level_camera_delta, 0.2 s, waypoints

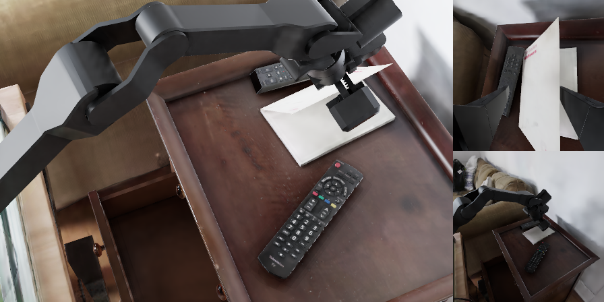R 160 676 557, 26 85 47, 51 29 -81, 67. Camera 1013, 0 85 53, 100 0 0

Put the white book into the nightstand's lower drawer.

R493488507499500499503
